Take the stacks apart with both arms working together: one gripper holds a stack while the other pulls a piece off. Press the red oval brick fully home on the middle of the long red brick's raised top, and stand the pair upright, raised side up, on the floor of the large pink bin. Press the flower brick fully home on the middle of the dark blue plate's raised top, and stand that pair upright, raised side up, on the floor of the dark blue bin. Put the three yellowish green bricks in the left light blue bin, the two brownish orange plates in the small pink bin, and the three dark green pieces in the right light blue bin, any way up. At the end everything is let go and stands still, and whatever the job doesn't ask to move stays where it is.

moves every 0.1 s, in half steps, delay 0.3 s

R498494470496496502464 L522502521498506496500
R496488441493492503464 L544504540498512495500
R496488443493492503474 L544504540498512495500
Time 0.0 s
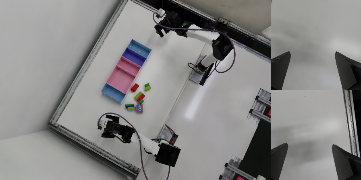C583 R546802396447569548562493578089 L455808223428568511520505598089

R494474426492490508500 L553500546499514494500
R492466423491490510500 L553492546500512496500
R492468407490490511500 L564490555500514496500
R492472423491490509500 L554490548500512496500
R494474422491492509500 L555494545499512494500
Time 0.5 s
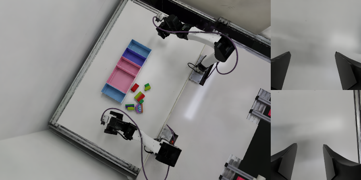C583 R546802387444571543558496581053 L462811230433572515528506596089

R496478421488492508500 L556496543499512494500
R498478407486490508500 L566496554499514494500
R496478423490492507500 L555492545500512496500
R497476425490494507500 L554492544499510494500
R498478422488494508500 L555494541499510494500
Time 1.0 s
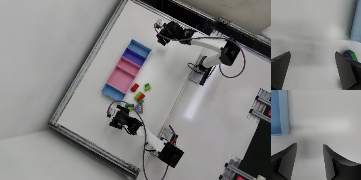C583 R544798373439571535552502586053 L472812240438575521539506592089

R499478409486492508500 L563492553499512494500
R501480428490494507500 L552488549500512496500
R499478428490496507500 L548486549502510495500
R498480426489496505500 L547486551502510495500
R499478413487494506500 L553484566502512495500
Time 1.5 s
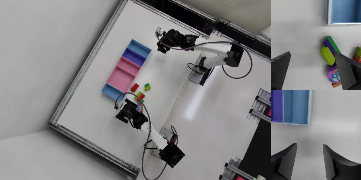C583 R542794355433571524543510590053 L486814250446580527551506586089

R501478434492496506500 L542482560503510497500
R501476438492498508500 L541486558502510495500
R500476436492500508500 L543488557500510496500
R497474420491496509500 L554488568499512494500
R498476435492498506500 L545486561502510495500
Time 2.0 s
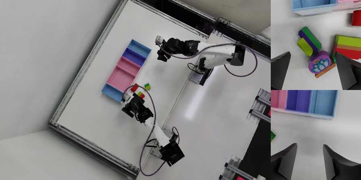C583 R541792340430571514535517592053 L497814259453583531559504580089

R497474440491500509500 L538486551502508495500
R495472443491502509500 L529486542503506497500
R493466440491500510500 L530486543503506497500
R491464441491498510500 L530486543503508497500
R489464465496502511500 L520486535
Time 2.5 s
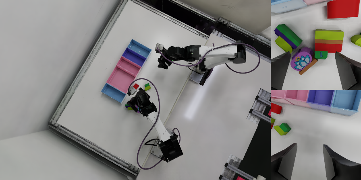C583 R541791327429570505529523593053 L505815267459585533566503575089

R487462475496504511500 L509484525
R486460478497504512500 L503484521
R486460478497504512500 L500482520
R487462480497504512500 L500482520
R484462483499504512500 L500482520
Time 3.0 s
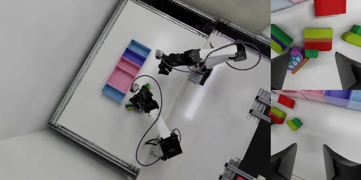C583 R541790316429570499525527593053 L509816270461586533569503573089

R483460486499504512500 L499484518
R483460486499504512500 L501486517
R485464485498504510500 L502492510
R486470489498504510500 L502498504
R487472495500504509500
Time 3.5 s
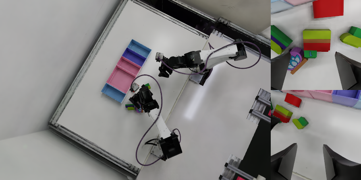C583 R541789312428569496523529593053 L509814272461585534569502573089

R485474500500506509500
R486474502500506509500
R486474502500506509500
R486474502500504509500
R486474502501504508500
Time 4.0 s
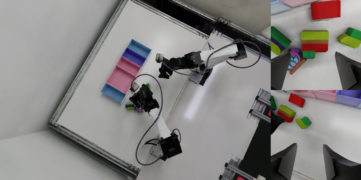C583 R541788310427569495522530593053 L509814273461585535569501573089

R487478501501502506500
R492488501
hold
hold
hold
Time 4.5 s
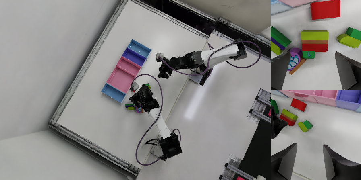C583 R539784310425566497523530592053 L510814273461585535569501573089

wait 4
L494514507
L490528511497500499500
L481550522
L478556529496502502500
L477544528
L477532528
L475522527507502506500
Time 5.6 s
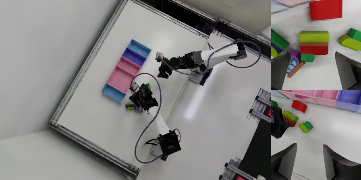C583 R539784310425566497523530592053 L509819274463587532569503573089

L474520525507502506500
L477520521504502505500
L484514518
L486508517503504503500
L487508515503504503500
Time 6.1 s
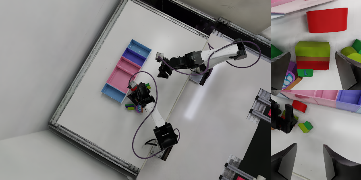C583 R539784310425566497523530592053 L506827277463588531568503573089

L487512515
L486516513
L488516512
L487508510
L489502509
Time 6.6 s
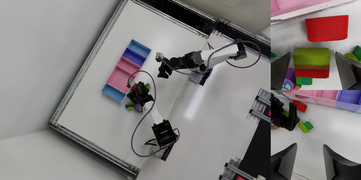C583 R539784310425566497523530592053 L505830279463587531568503573089

L491498509
L492498508
L494498505
L494500505
L495500504
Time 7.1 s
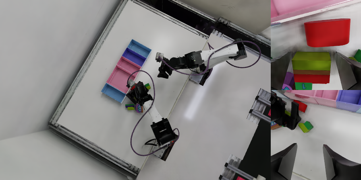C583 R539784310425566497523531592053 L504831279463587531569503573089

L497500503
hold
hold
hold
hold
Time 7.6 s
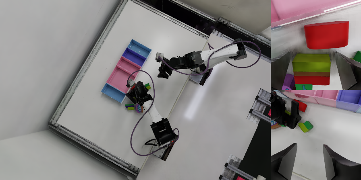C583 R539785310425566497523531592053 L503831280462586533569503572089

L501502497500498500464
L501500497500498500464
L501500497500498500473
L501502497500498500490
L501500497500500500491
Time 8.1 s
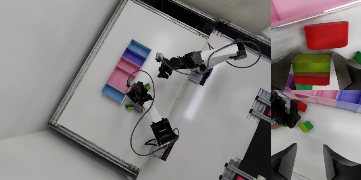C583 R539785310425566497523531592053 L503831280462586533570503572071

L501500497500498500491
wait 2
L499470498
L499442498
L499440498
L499414503505494498490
L502400504510490493490
L504408505517480484490
L507424506524472474490
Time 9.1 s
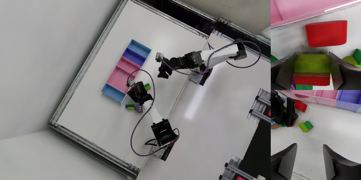C583 R539785310425566497523531592053 L503826280462587532569503572063

L511444504527466466490
L516456506528464464490
L518452512531464462490
L520444520536464462490
L517438523538464463490
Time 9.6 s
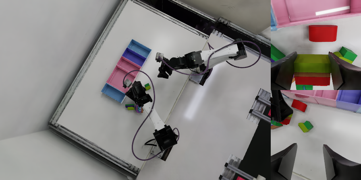C583 R539785310425566497523531592053 L502817281466587535559490580063

L516440521538464463490
L516442521536464462490
L518446521536464462490
L518448521536464462490
L518450521538464461490
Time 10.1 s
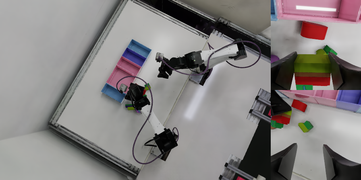C583 R539785310425566497523531592053 L504811283475586545533464588063

L519452518538462461490
L520456515538462461490
L518456516536464462490
L517452519538464461490
L513450520538464461490
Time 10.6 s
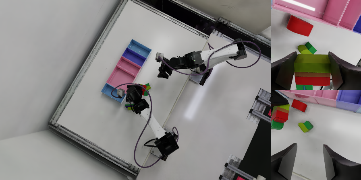C583 R539785310425566497523531592053 L505805286480582554506447584063

L513450520538464461490
R494494487 L515450519538464463490
R486488473 L513450518538464463490
R474476452 L513448518538464463490
R464460444 L511448519539466465490
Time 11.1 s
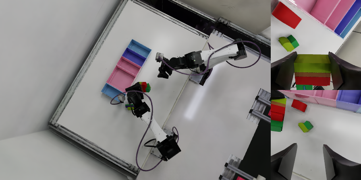C583 R539785310425566497523531592053 L506801289482576563476435572063

R468452457499508507500 L512454517532474473490
R471454469499510507500 L510462513527480477490
R479462477500512504500 L509464511523486483490
R476464476501510502500 L513470510519490485490
R479466477499510503500 L516472506517492488490
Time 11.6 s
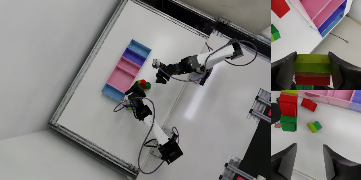C583 R535783300426567494519530593053 L506795291480567571448431550063

R485470487499510503500 L516474506516496491490
R490474491499510503500 L518478505513500494490
R490474491501508502500 L515482504509502496490
R489472490501506502500 L516484502508504499490
R488472488501506502500 L516486502506504499490
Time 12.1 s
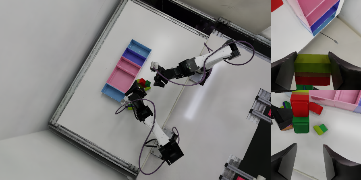C583 R532781295426567495521530593053 L506793292478564574440432542063

R489472490499506503500 L518486501506504499490
R490476491499508503500 L516486502506504499490
R492478497499508503500 L512490501504504498490
R496480500502508504500 L504496500
R497480503502506504500
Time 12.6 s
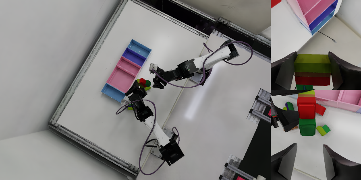C583 R530779292426567495521530593053 L507792292479562575440431540063

R497478503502506504500
R495478504500506504500
R495478504500506504500
R496480502
R498486501
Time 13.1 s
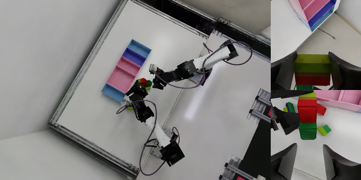C583 R530779292426567496522530593053 L508791292480561576440431540063

R500494500
hold
hold
hold
hold
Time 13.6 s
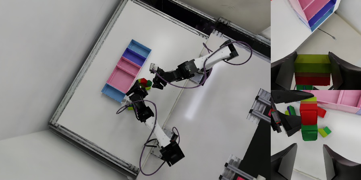C583 R529777292425566498523530593053 L508791292480561576440431540063

R494502501498498501500
R489504500495498504500
R480510500492498508500
R473514494491496510500
R477518497491496509500
R479522496494496505500
R481522496495496502500
R481526496496494502500
R483530497
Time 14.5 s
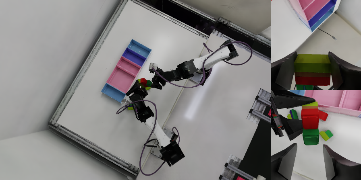C583 R526777292422562496523534591053 L508791292480562576440431540063

R484532498
R484532498
R486530498
R491528500
R496524500
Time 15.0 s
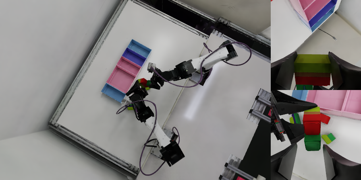C583 R524777292421561495522536591053 L508791292480562576440431541063

R497522499
R498522501
R498522501
R498520501
R499514498
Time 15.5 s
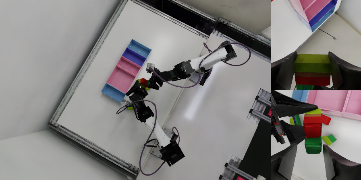C583 R523778291421561495522536591053 L508791292481562576440431541063

R499506498
hold
hold
hold
hold
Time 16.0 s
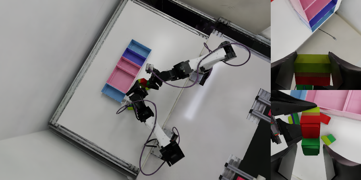C583 R523781291422562493520535591053 L508791292481562576440431541063

hold
R501500502500502500468
R501500502500502500467
R501500502500502500476
R499498498500502500491
R499498498500502500491
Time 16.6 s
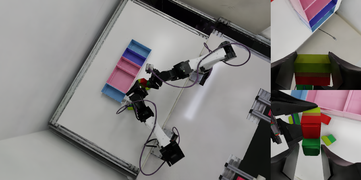C583 R522781292422562493520535591038 L508791292480562576440431541063

R499498498500502500491
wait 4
L501496502503500501518
L501498502503500501518
L501498502503500501515
R500494500
R500492500
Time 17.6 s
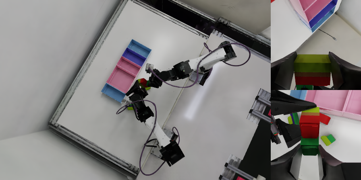C583 R522782292422562494521535591031 L508791292480562576440431541079

R501492497
R499492498
R499492498 L507498497
R499492498 L514494496
R499492498 L521490497497498499500
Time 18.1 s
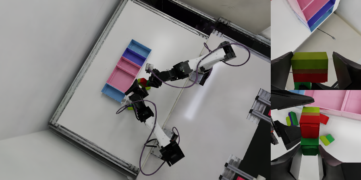C583 R522782292422562495522534591031 L508791293480561577440430540080

R499492498 L524486496
R501494497 L524482496
R502496499 L518482492
L512488492
L512488492
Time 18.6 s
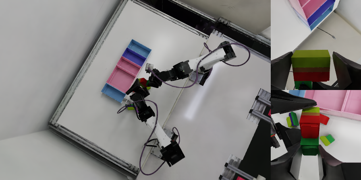C583 R522782292422562495522535591031 L510790293480561577440430539080

L515486494
L515482495496498502500
L513482494
L506484495
L503486497
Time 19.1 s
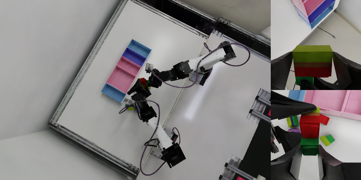C583 R522781292422562495522535591031 L512788293480561576440431540080

L501486497
L501484497
L502484499
L502484499
L503486501
